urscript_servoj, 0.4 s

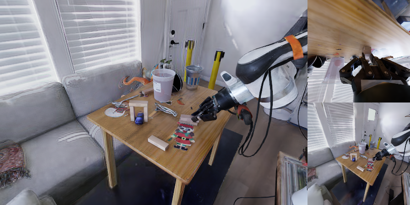R joints 1 -22 11 -156 86 170 -91, 492 51 32, 65 26 -71, -38 93 -1, 25. Camera 339 587 433, 47 -71 -53, -83 -56 1
servoj([0.0135, -0.3795, 0.1919, -2.7262, 1.5052, 2.9633, -1.5882])
rq_move(183)

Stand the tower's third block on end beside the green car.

servoj([0.0061, -0.3885, 0.1954, -2.7303, 1.4689, 2.9514, -1.5510])
rq_move(255)
